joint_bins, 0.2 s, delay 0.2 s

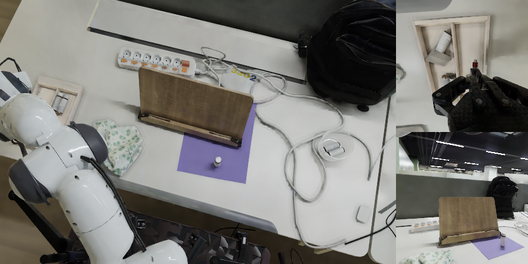R joints 43 54 18 -78 -19 131 70, 410 611 75, 1 1 -100, 8 100 1, 8. Camera 119 -118 1322, 29 8 -96, 26 -97 0

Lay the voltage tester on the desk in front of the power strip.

128 128 128 128 128 128 128 0
